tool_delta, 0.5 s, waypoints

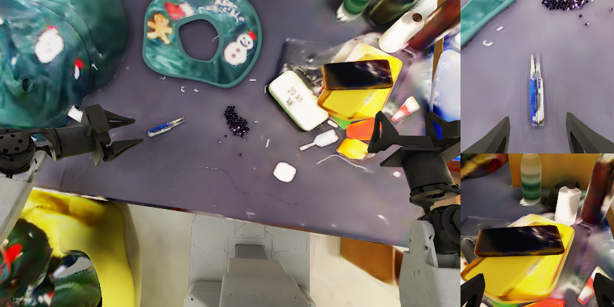R 323 442 123, 3 36 93, 100 0 -3, 89. L -234 518 116, 70 65 30, 39 0 -92, 49. Camera 583, -2 99 12, 100 3 0

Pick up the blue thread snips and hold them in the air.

L481500550500501499497
